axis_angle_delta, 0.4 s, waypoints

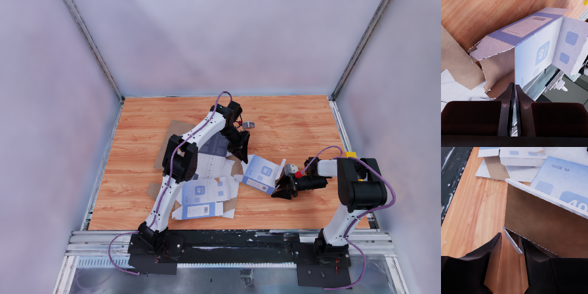R 225 -142 34, -11 97 -23, 99 9 -9, 26. L 338 -26 88, -29 -63 -72, -26 -67 70, 2. Camera -146 34 953, 53 5 -85, 6 -100 -2

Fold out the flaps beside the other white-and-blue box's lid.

right position: -0.6 -0.2 0.4; rotation: 0.34 -0.92 0.18 1.6; gripper: 0.6
left position: -0.2 -0.6 0.2; rotation: -0.83 0.03 -0.56 1.5; gripper: 0.0
